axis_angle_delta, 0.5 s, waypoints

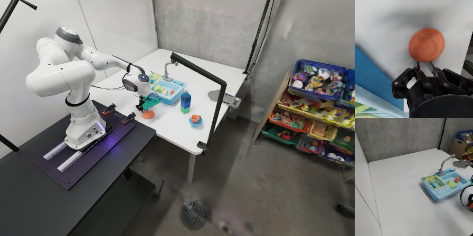R 387 -37 14, 9 25 -97, -94 34 0, 38. Camera -265 -733 848, 60 36 -71, 51 -86 -1

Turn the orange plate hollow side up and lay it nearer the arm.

position: 0.3 0.4 0.0; rotation: -0.08 0.12 -0.99 1.8; gripper: 3.8
